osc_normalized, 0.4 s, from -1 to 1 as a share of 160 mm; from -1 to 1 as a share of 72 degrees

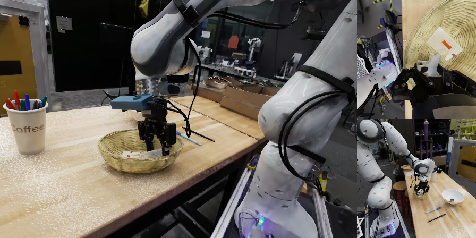R 311 72 28, -30 8 -95, 92 -24 -31, 67. Camera 56 514 350, 40 -84 -37, -86 -48 16

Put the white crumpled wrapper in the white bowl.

[0.027, -0.028, 0.332, -0.002, 0.000, -0.011, 0.38]
